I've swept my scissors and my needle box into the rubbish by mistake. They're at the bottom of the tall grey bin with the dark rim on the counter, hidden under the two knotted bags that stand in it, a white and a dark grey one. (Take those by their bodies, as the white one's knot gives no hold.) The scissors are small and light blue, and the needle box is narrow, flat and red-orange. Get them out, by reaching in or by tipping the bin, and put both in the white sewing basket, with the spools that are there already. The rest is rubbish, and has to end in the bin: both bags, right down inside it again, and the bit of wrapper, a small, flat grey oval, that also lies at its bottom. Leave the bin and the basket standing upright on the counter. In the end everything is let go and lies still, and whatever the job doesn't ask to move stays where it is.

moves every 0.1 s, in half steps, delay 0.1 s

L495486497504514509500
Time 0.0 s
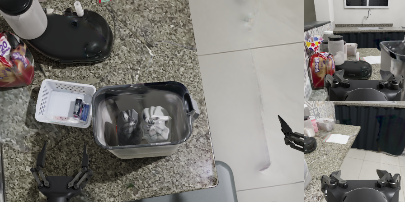C576 R582774314467554577592499540090e619712167 L451777296503525597600498497089e446727139

L487474495506528518500
L481470492507532524500
L485468493507530524500
L490468491507530524500
L494464492507530524500
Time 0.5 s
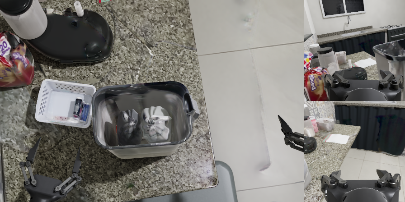C576 R582774314467554577592499540090e619712167 L449770294523521595595515473089e433720140

L497464493507530524500
L503462495508530527500
L509462498508530527500
L513464499509530525500
L514466501509532525500
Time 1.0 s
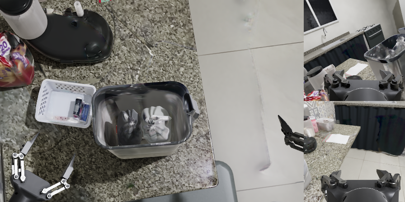C576 R582774314467554577592499540090e619712167 L450761293544523587579538451089e420714144

L516470504509532525500
L519472508509532523487
L518476510507532522487
L517480514507532522490
L519482517508534520500
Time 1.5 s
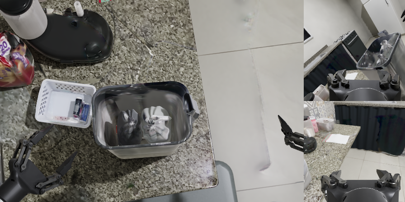C576 R582774314467554577592499540090e619712167 L456754294563528573552555434078e406712153

L520484519506534520500
L520486521504534519500
L522486519504534519500
L522488521504534519500
L524490522502534519500
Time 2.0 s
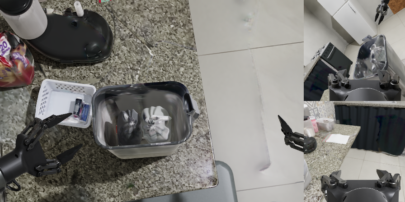C576 R582774314467554577592499540090e619712167 L463750298577538552518564425077e387708173

L524492522501534521500
L526494522501534523500
L526494522501534523500
L526496520501532523500
L526498520501532523500
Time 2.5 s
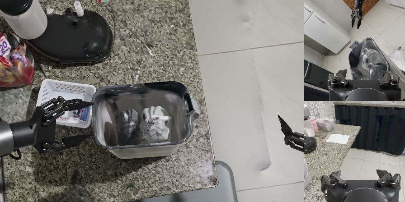C576 R582774314467554577592499540090e619712167 L470749302581553526482564426077e374695202

L527500518500532525500
L526502520500530525500
L529502519500530525500
L527502518500530527500
L529502519502530527500
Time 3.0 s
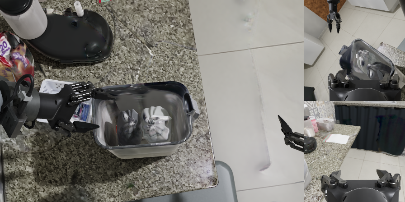C576 R582774314467554577592499540090e619712167 L478749306571570504448556436077e375677231

L530504519502528525500
L531504517502528525500
L531506517502530527500
L535506516502530527500
L535506516502528527500
